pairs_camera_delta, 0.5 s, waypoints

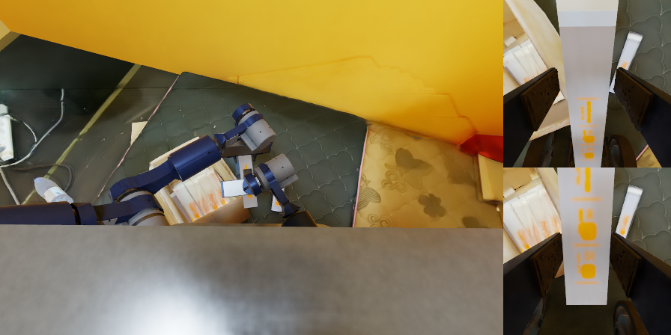R -10 69 801, -4 11 99, 99 -11 5, 44. L -24 -33 828, -2 29 96, 99 -11 5, 57. Base. Camera 1026, 0 -45 -89

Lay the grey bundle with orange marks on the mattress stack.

R: position x=+1 y=-1 z=+0 grip=-4 | L: position x=+0 y=-4 z=-9 rotation rx=+0.2 ry=+0.2 rz=+0.0 grip=+12 | base forward=+0 left=+0 turn_left=+0.0
